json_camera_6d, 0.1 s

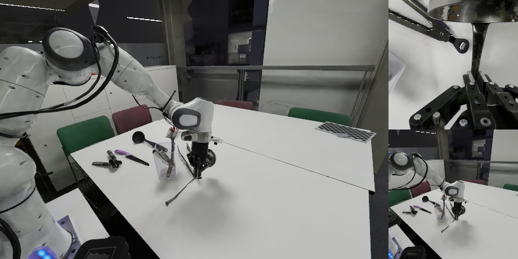R 14 204 774, -8 96 27, 78 23 -58, 11. Camera 586, -6 -91 -42
{"arm": {"position": [0.014, 0.204, 0.774], "rotation": [0.619, -0.165, 0.768, 0.781, 0.231, -0.580], "gripper": 0.011}}

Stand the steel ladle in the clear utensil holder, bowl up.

{"arm": {"position": [-0.008, 0.150, 0.753], "rotation": [0.544, -0.315, 0.778, 0.837, 0.264, -0.478], "gripper": 0.000}}
